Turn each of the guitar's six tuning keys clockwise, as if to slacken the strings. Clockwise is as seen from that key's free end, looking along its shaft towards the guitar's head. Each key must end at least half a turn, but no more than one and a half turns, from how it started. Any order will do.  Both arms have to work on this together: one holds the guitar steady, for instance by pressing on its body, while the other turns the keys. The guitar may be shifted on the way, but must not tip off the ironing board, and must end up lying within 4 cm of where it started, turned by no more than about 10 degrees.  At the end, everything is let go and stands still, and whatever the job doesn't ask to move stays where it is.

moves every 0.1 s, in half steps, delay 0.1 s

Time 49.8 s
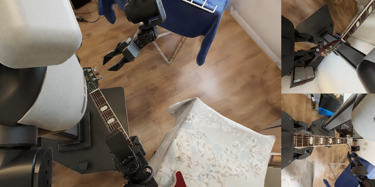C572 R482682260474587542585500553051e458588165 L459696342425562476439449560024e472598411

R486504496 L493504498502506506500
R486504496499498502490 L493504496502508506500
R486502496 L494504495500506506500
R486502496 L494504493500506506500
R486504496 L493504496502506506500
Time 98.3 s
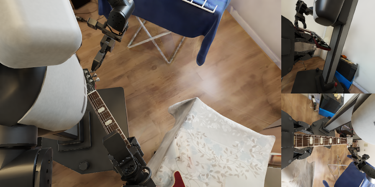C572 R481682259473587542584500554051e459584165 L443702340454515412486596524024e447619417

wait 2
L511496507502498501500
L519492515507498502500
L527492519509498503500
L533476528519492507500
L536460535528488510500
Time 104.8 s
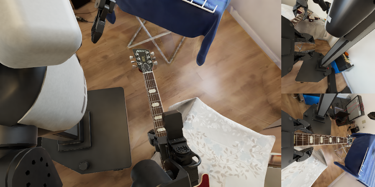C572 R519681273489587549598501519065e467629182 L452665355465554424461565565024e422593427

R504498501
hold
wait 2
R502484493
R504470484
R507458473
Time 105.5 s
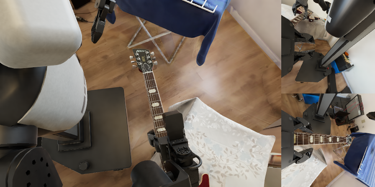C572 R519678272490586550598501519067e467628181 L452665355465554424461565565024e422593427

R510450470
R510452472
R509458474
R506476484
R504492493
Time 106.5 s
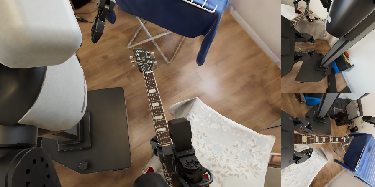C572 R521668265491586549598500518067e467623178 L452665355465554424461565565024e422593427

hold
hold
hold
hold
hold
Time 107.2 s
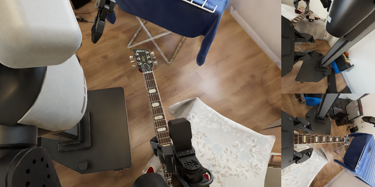C572 R521668265491586549598500518067e467623178 L452665355465554424461565565024e422593427

done
